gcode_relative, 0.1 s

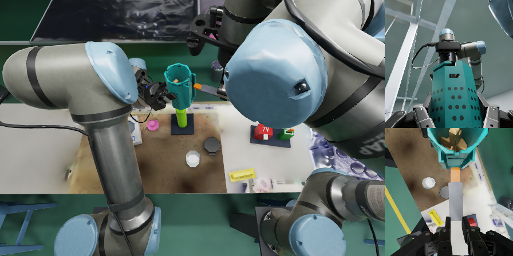R 349 -78 363, 0 0 -100, 93 -38 0, 21. L 400 49 326, -30 -63 71, -91 41 -3, 69. Camera 72 7 749, 41 1 -91, 0 -100 -1

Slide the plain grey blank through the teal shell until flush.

T1 G91 G1 X1.7 Y4.2 Z0.3 A-0.1 B-0.2 C-0.3 S0.2
T2 G91 G1 X0.0 Y0.0 Z0.0 A0.0 B0.0 C0.0 S28.7
